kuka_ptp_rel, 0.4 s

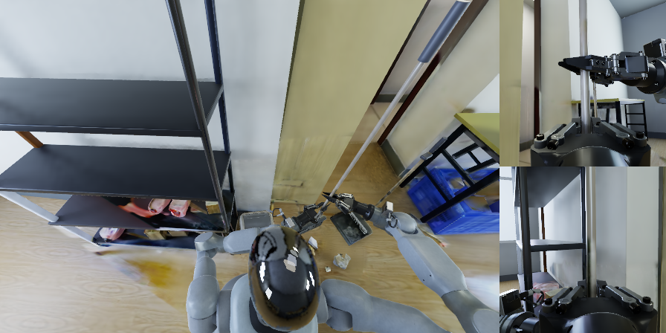R joints -18 -29 -22 111 107 14 -62, 387 -278 773, 50 87 1, 87 -50 -1, 13. L joints 10 -78 43 -113 -47 10 -24, 385 -318 697, 43 -88 21, -90 -44 -2, 12. Camera -49 64 1491, 65 -2 -76, -3 -100 -1

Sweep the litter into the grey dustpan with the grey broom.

R: PTP_REL {A1 -0.09, A2 0.00, A3 0.00, A4 0.00, A5 -0.16, A6 -0.05, A7 0.00}
R: GRIP(0.0)
L: PTP_REL {A1 -0.08, A2 0.05, A3 0.12, A4 0.14, A5 -0.01, A6 -0.40, A7 0.10}
L: GRIP(38.8)
